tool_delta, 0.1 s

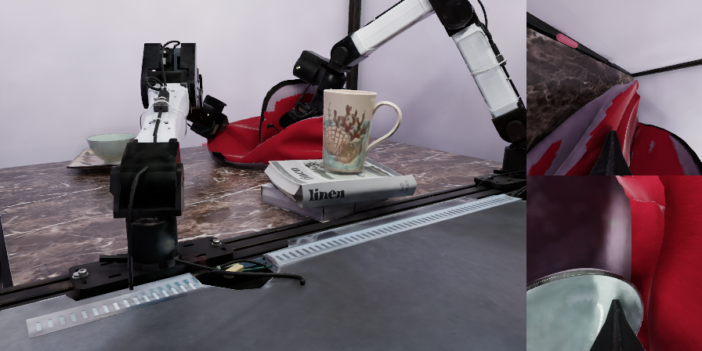R 106 222 1200, -37 91 21, -56 -40 73, 0. L -104 187 1275, 48 37 80, 46 -88 14, 0. Camera 269, 0 25 97, 100 1 0

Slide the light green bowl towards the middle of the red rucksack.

R499504502498500500500 L498496502502500500500
